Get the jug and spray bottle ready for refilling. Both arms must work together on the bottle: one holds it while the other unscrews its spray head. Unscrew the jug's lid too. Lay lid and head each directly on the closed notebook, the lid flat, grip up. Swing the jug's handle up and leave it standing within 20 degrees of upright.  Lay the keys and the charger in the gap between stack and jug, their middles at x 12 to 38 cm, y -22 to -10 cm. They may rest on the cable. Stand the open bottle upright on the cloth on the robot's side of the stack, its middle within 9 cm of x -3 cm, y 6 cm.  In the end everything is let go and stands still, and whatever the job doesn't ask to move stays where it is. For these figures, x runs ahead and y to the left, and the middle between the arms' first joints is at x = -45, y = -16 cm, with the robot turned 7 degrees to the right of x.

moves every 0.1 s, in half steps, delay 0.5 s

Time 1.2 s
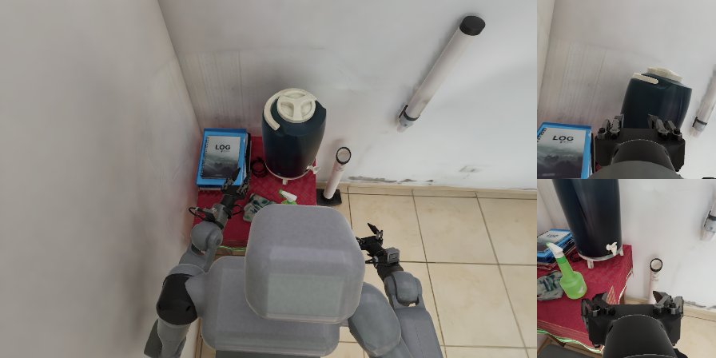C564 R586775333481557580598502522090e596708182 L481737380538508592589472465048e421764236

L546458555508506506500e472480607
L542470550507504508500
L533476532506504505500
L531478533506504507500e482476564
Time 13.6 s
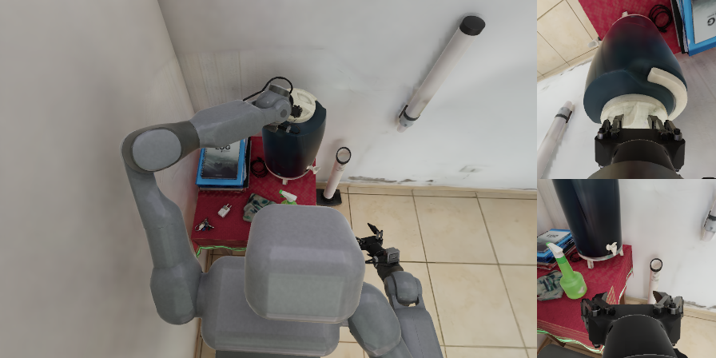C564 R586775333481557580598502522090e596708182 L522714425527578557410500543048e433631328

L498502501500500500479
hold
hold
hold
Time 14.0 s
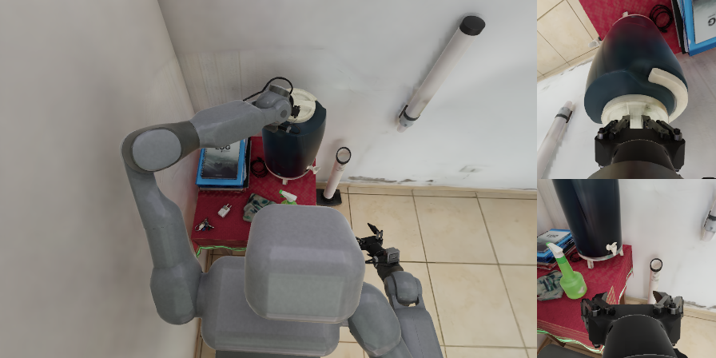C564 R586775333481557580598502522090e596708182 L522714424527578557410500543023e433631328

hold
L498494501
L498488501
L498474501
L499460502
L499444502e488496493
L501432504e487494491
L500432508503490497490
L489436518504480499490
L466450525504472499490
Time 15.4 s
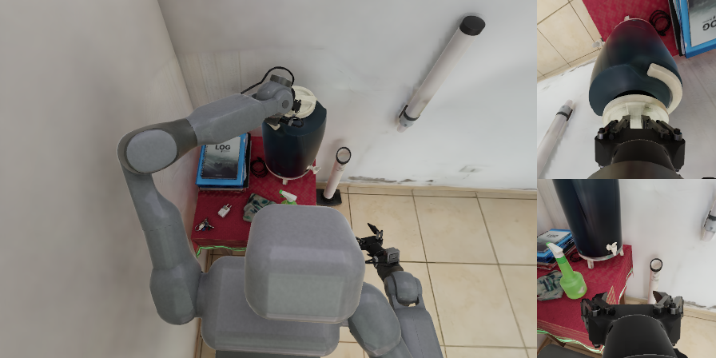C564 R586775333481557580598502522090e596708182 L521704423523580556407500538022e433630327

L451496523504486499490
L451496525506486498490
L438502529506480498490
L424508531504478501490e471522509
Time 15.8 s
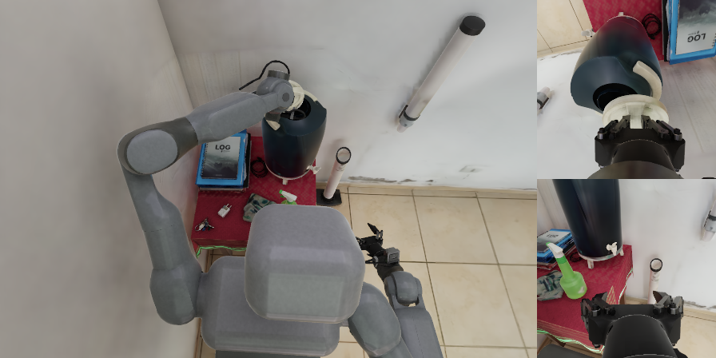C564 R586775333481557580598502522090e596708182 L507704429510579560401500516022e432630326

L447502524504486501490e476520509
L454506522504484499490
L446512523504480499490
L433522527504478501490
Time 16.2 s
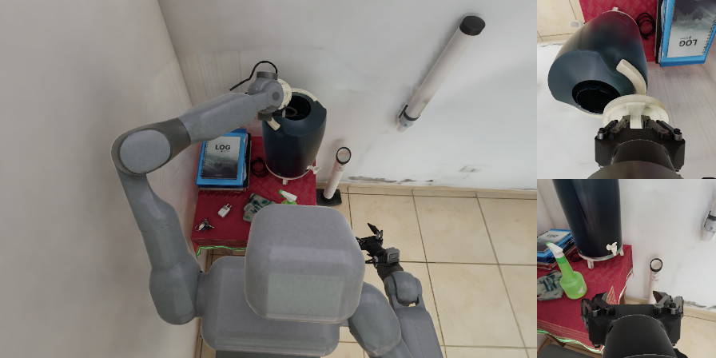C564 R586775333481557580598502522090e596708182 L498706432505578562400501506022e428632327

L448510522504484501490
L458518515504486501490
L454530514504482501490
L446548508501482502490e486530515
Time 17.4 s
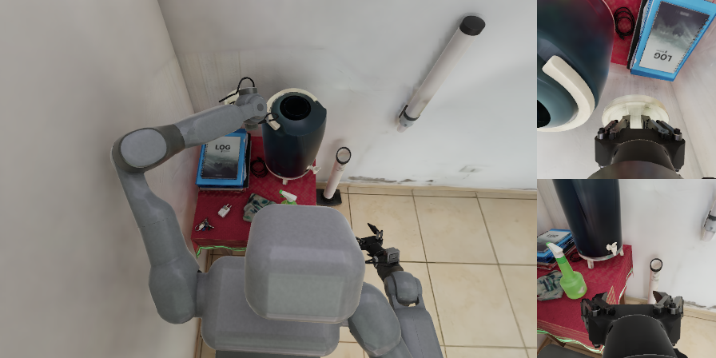C564 R586775333481557580598502522090e596708182 L472732436484578560403500475022e422644334

L478534503502492499490
L476532503502492501490
L473540506504488501490
L469558501502488501490
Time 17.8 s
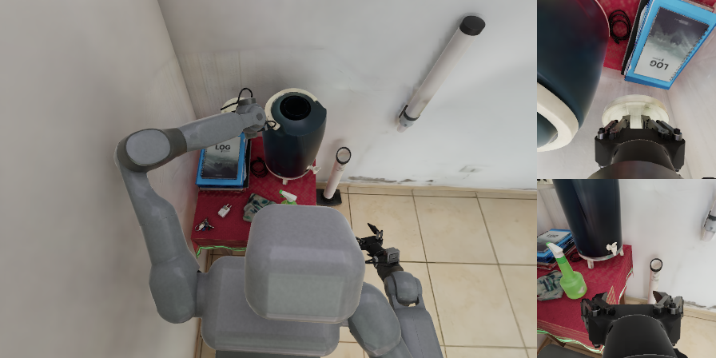C564 R586775333481557580598502522090e596708182 L468741435481578559404499470022e422648336

L476534505504492501490
L473530506504492501490
L466538506504490501490
L459554502502490501490
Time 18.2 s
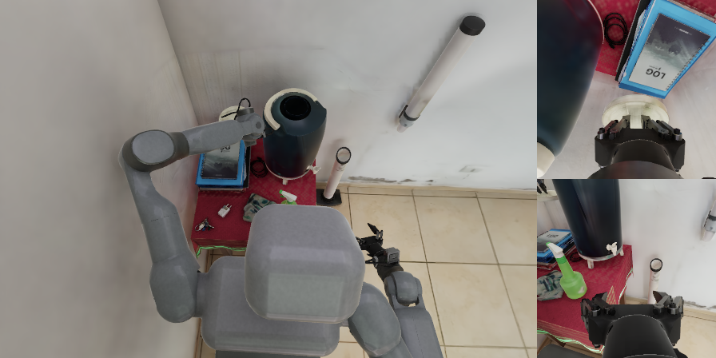C564 R586775333481557580598502522090e596708182 L464753433477579557406499465022e422653338

L469532507504492501490e489530505
L467530510504492501490e489530505
L465538508504490499490
L459550504504488501490
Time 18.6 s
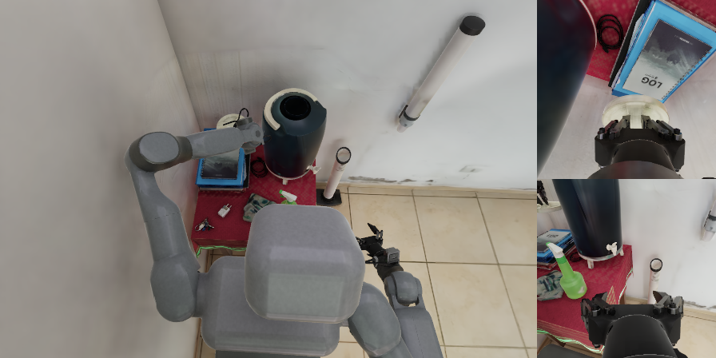C564 R586775333481557580598502522090e596708182 L460764431474579556409499460022e422659341

L467530508504490501490
L474532510502490501490
L475538514504488501490
L476546509504488501490
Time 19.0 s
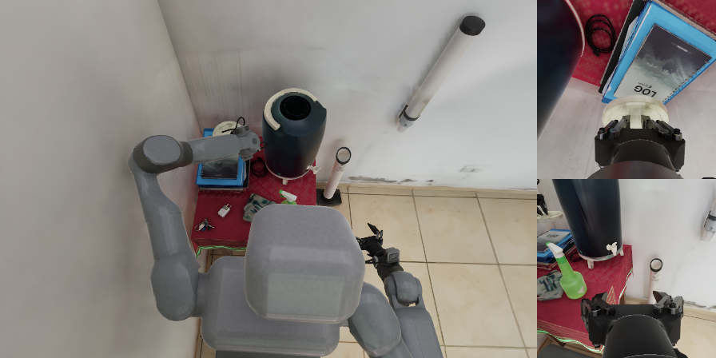C564 R586775333481557580598502522090e596708182 L455775430472579555411499455022e421666342

L480522510504492501490
L488512514504496499490
L492512515504496499490
L491516511502494501490
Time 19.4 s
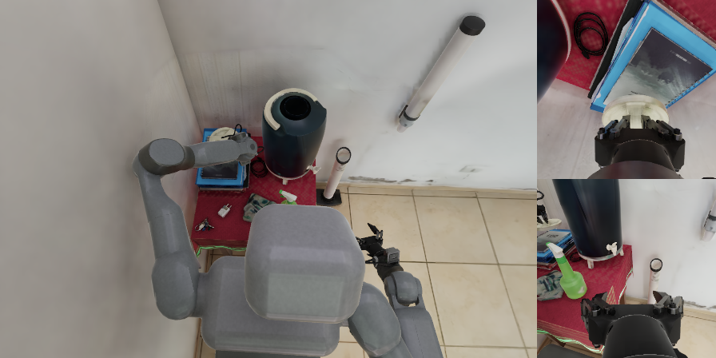C564 R586775333481557580598502522090e596708182 L450787429467578553414499449022e422673344

L494508514504496501490
L492502515504496501490
L490494516
L492494515
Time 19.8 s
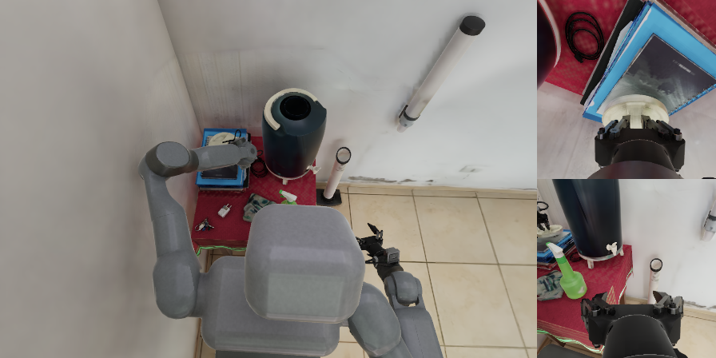C564 R586775333481557580598502522090e596708182 L448793429467579552415499447022e423678345

L492498515
L494500514e494516500
L494500514e493516498
L493498512
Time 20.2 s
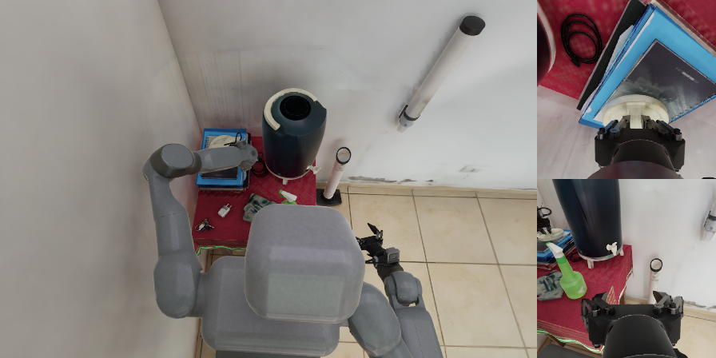C564 R586775333481557580598502522090e596708182 L448797429466579551416499446022e424682346

L492496509
L492494507
L492494507
L492494507
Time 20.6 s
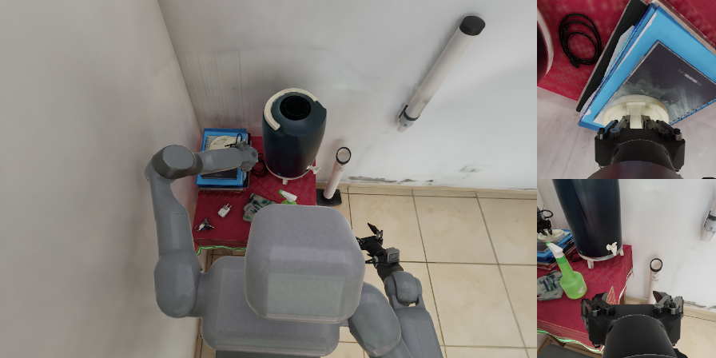C564 R586775333481557580598502522090e596708182 L448799430466578552416499446022e424684346

L492494507
L493496506
L495496506
L497496505
L499496502
L499496502
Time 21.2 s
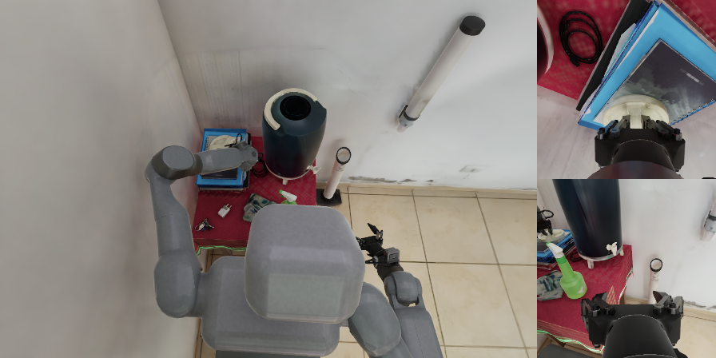C564 R586775333481557580598502522090e596708182 L448799430466578552416499445022e424684346

L501496502
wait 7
L501500502500500500533
L501500502500500500533
L500500500500500500527
L499502498500500500510
hold
hold
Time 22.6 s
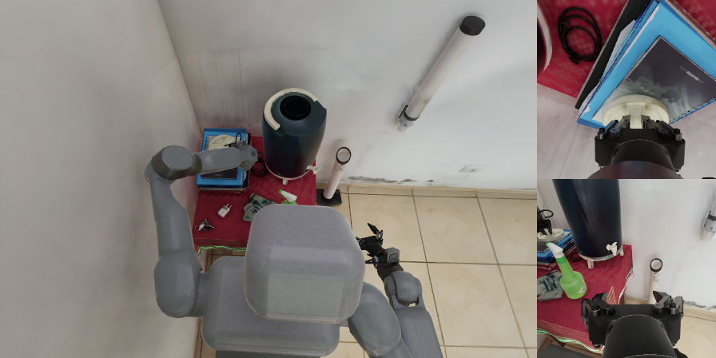C564 R586775333481557580598502522090e596708182 L447798431465578552417499445026e424684346

hold
hold
L500488500499506502500
L500472500499512504500
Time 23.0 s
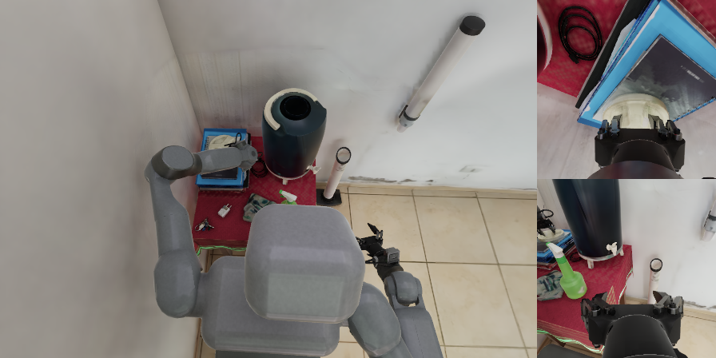C564 R586775333481557580598502522090e596708182 L447798431465578553417500445054e424684346

L500468500499520511500
L501476496496526516500
L500486487495532518500
L502486487497534518500
L500492479495532518500
L499496475493532519500
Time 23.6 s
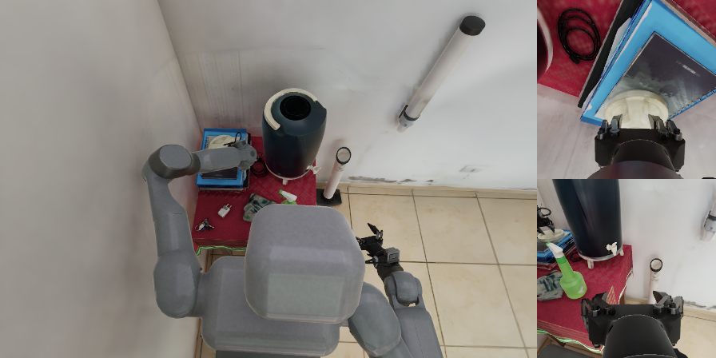C564 R586775333481557580598502522090e596708182 L447794431466576555412496452054e423680345

L500500466491534519500
L500504458489534518500
L502508451487532519500
L503508447487530519500
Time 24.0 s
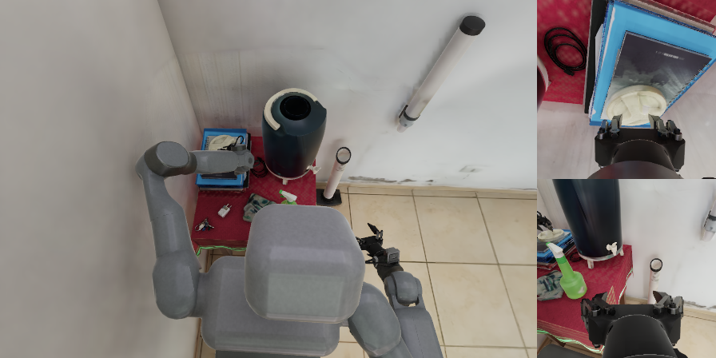C564 R586775333481557580598502522090e596708182 L448791428470574560405482474054e422674344

L505510442482530516500e493472490
L505510440479530515500e490472488
L503508441479528513500
L502510439474528512500
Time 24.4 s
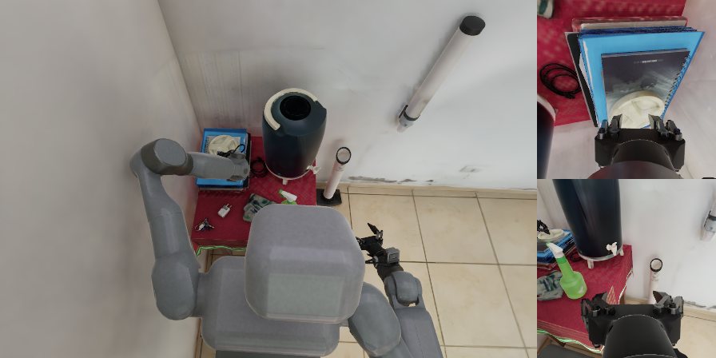C564 R586775333481557580598502522090e596708182 L449792421475574562405468500054e421668343

L502512439471524509500
L502512439469520507500
L503516434466516506500
L501520435468512504500
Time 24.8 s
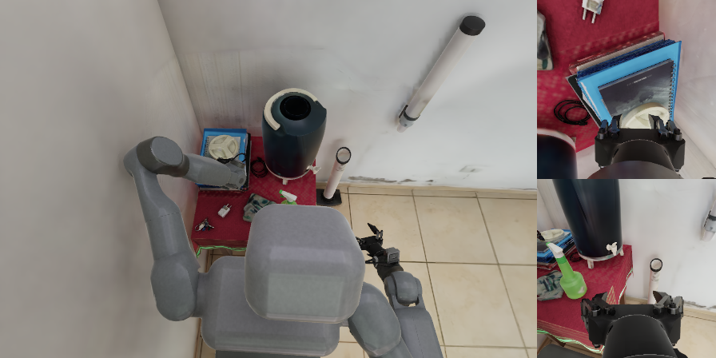C564 R586775333481557580598502522090e596708182 L450794409480581556412460526054e421662341

L499512461480506502500
L497514461481504499500
L498524446472504498500
L494520458477502499500
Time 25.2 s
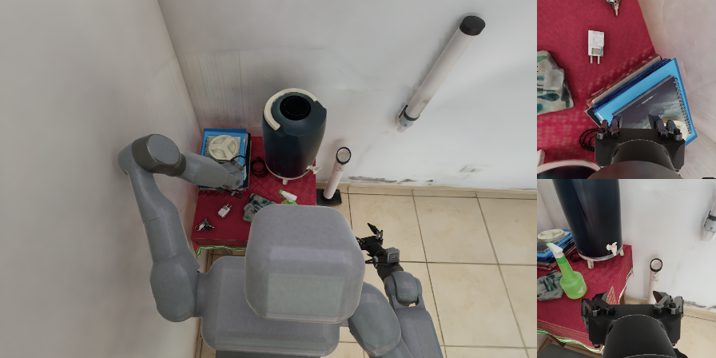C564 R586775333481557580598502522090e596708182 L451797395483591538420464549054e421657339

L491522463480500496500
L489528455477500494500
L487528458480498496500
L490522467484498496500e516500506
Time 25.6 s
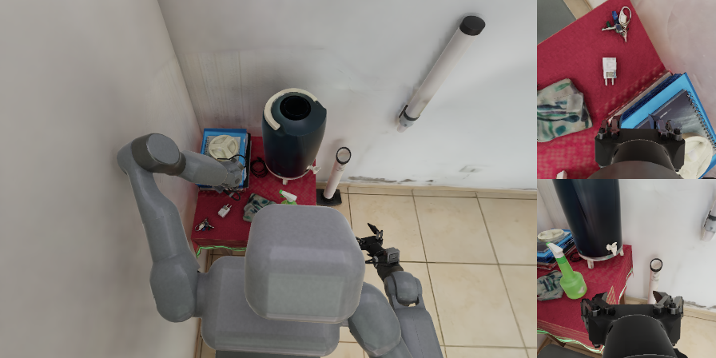C564 R586775333481557580598502522090e596708182 L452802384485597521423475558054e421656339

L490518474486498496500e523494508
L490514480491500497500
L490510488493500498500
L495508489494498500500
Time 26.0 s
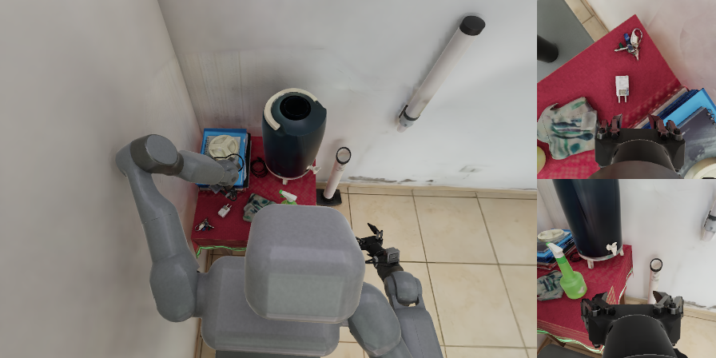C564 R586775333481557580598502522090e596708182 L451807374489599504422489562054e420657339

L493508490496498499500e518496505
L495510489495498497500e518496505
L493508490496500499500
L495508491495500497500
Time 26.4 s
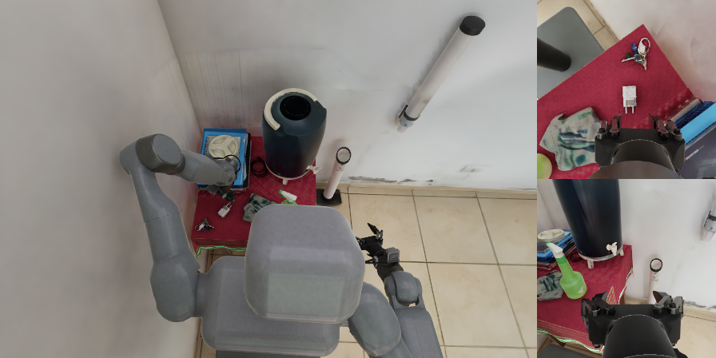C564 R586775333481557580598502522090e596708182 L449810370491600497422495562054e423657340

L497508489
L493504496
Le511496503
Le511496503
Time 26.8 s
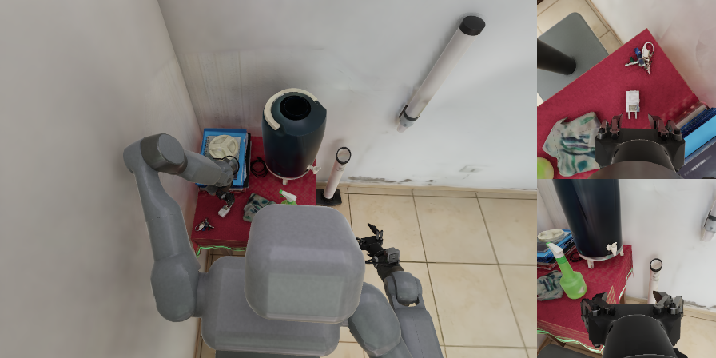C564 R586775333481557580598502522090e596708182 L449811368492600494421498562054e424658341

hold
hold
hold
L493518490
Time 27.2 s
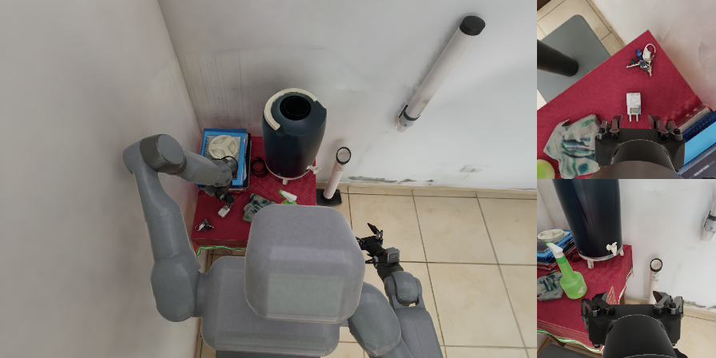C564 R586775333481557580598502522090e596708182 L448812366493599492421500562054e424658341

L487534479498498501500
L488530474
L494526487
L496528495
L495528491
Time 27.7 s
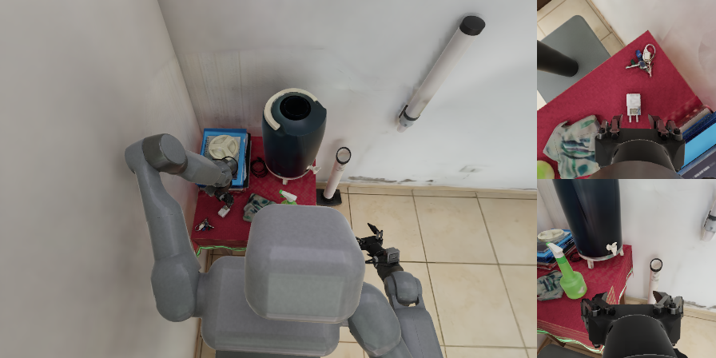C564 R586775333481557580598502522090e596708182 L448813367494600493421499562054e424659341

L494522495
L495518497
L495518497
L498516499
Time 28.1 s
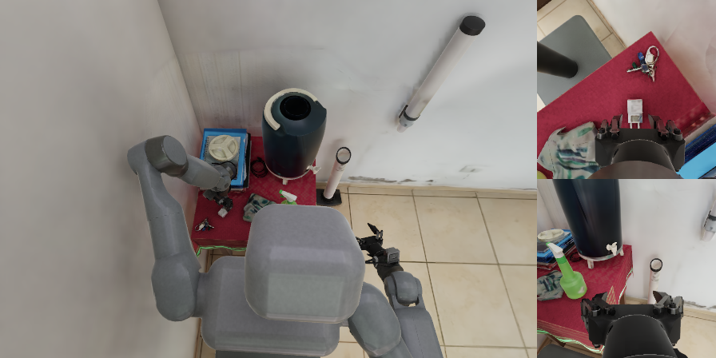C564 R586775333481557580598502522090e596708182 L447819363493599491421500561054e424662342

L498516499
L498516499
L498510499
L498504501
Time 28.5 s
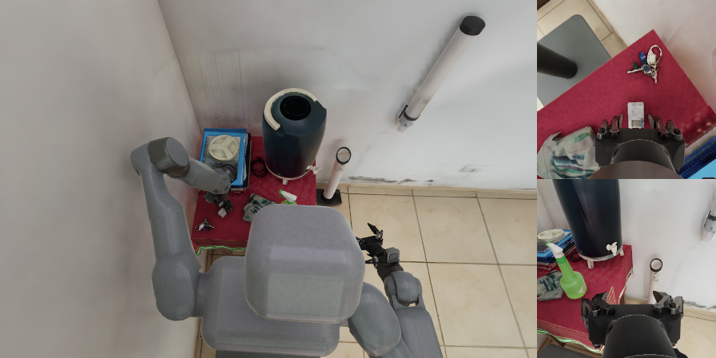C564 R586775333481557580598502522090e596708182 L446823362493599491421500561054e424666343

hold
hold
hold
L499502498500500500460
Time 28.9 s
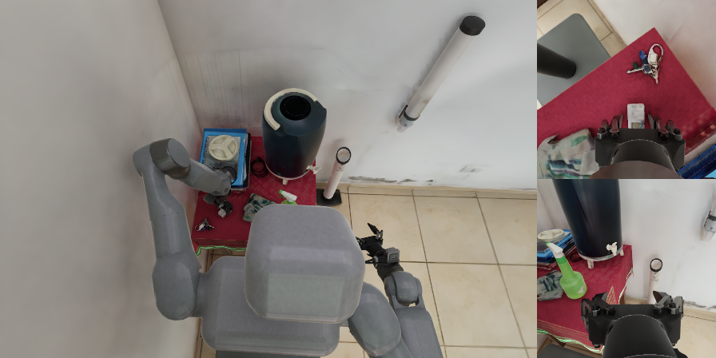C564 R586775333481557580598502522090e596708182 L446825362493599491421500561054e425668344

L499502498500500500460
L499502498500500500460
L499502498500500500469
L500502500500500500469
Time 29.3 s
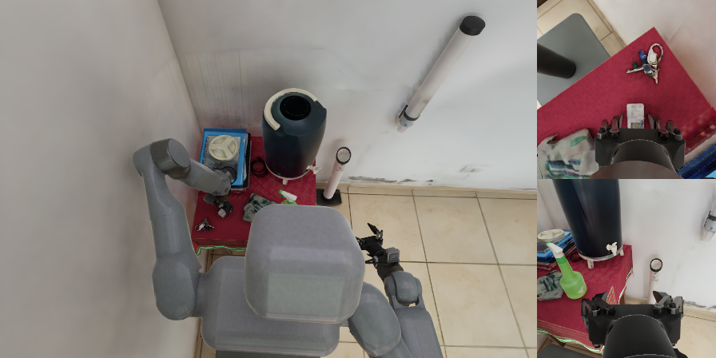C564 R586775333481557580598502522090e596708182 L446825362493599492421500561054e425668344

L500502500500500500469
hold
hold
hold
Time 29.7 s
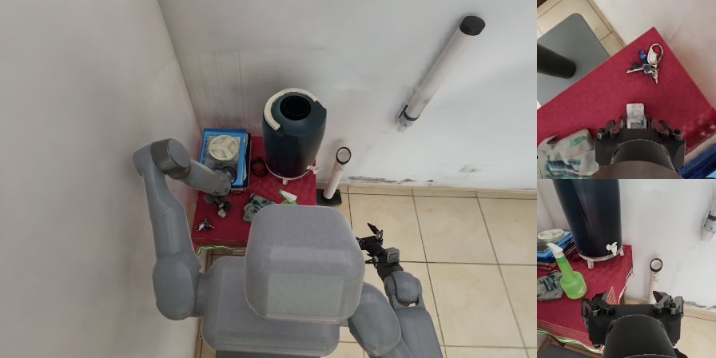C564 R586775333481557580598502522090e596708182 L446825362493599492421500561032e424666343

hold
L500474500502498499490
L502448499
L528428523510496493490
L551424539515494489490
L562438540514494492490
L562456540510496493490
L561464536508496493490
L542474529507498496490
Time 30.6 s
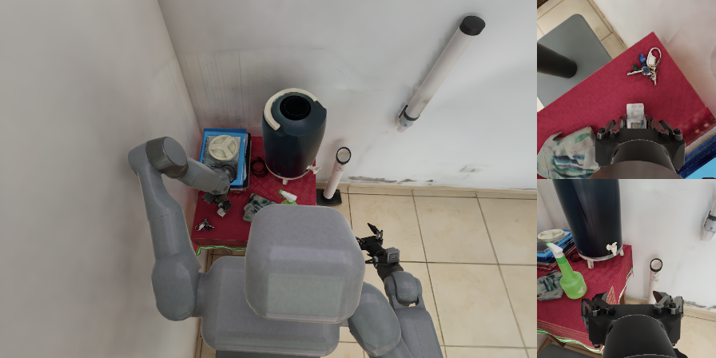C564 R586775333481557580598502522090e596708182 L447817364495600495420499560032e423662342

L544474535509498495490
L550472541508496493490e498500499
L561466550510496493490e498502501
L542478535507496494490
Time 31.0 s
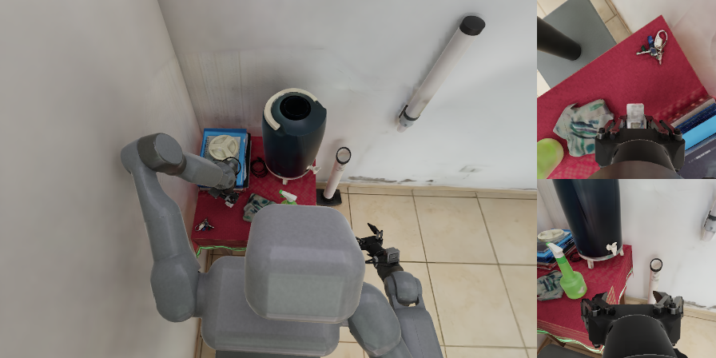C564 R586775333481557580598502522090e596708182 L460807371500600503417499556032e424655340

L533488540507498494490
L531492555507496496490
L537490568508494493490
L528492550507496494490e495518506
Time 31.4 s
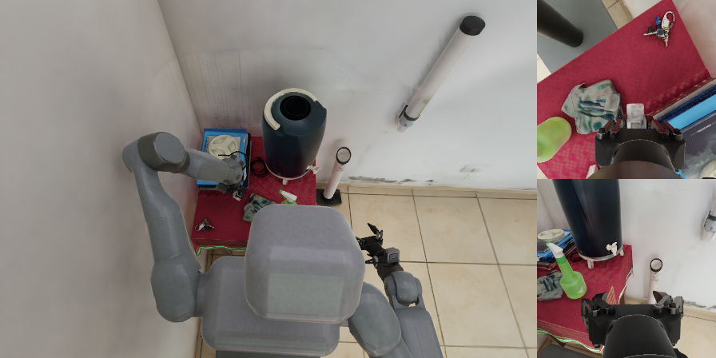C564 R586775333481557580598502522090e596708182 L469802379504599509416498554032e425655340

L519498551507496496490e493526506
L520504561507496496490
L522506573509496495490
L517502556507498496490
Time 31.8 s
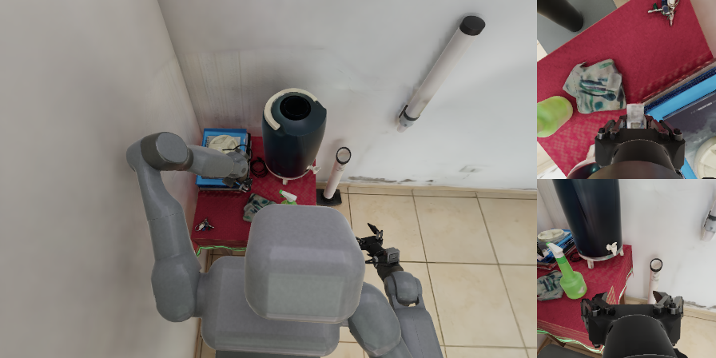C564 R586775333481557580598502522090e596708182 L474801388507599514415499552032e426657341

L516506554507498496490
L520512565508496493490e503542511
L521516571508496493490e504552513
L515510550507496496490
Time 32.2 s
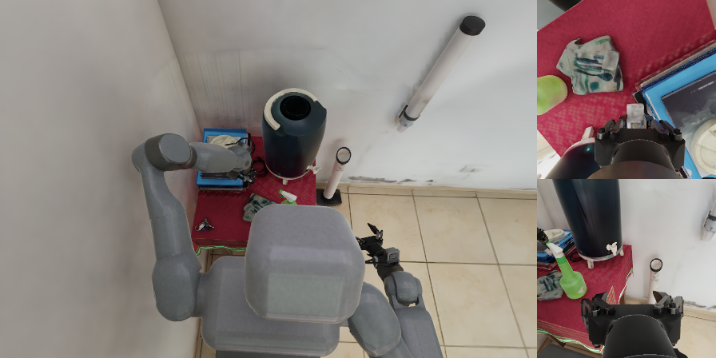C564 R586775333481557580598502522090e596708182 L478802400509598519413498550032e427662343

L516522545507496496490
L519536549507496494490
L514542546507496494490
L509520531505498496490e497542503
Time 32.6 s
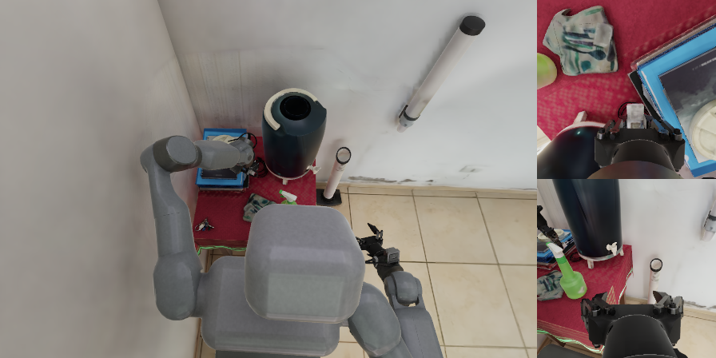C564 R586775333481557580598502522090e596708182 L481805412512596524412499548032e430669345

L508518520e494538502
L510522520
L507526517501498498490
L507518517
